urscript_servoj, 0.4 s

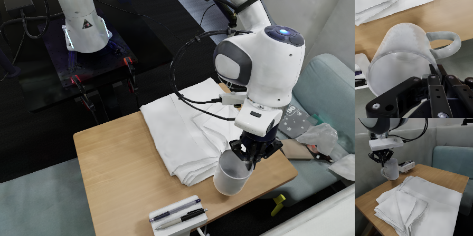R joints 43 57 -35 -83 25 144 30, 740 186 152, 22 -12 -97, 42 91 -2, 6. Camera 882 -125 717, -52 32 -79, 52 85 0
servoj([0.7492, 0.9864, -0.6025, -1.4430, 0.4338, 2.5060, 0.5182])
rq_move(236)

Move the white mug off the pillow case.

servoj([0.6917, 1.0441, -0.5481, -1.3567, 0.4477, 2.5112, 0.4575])
rq_move(255)
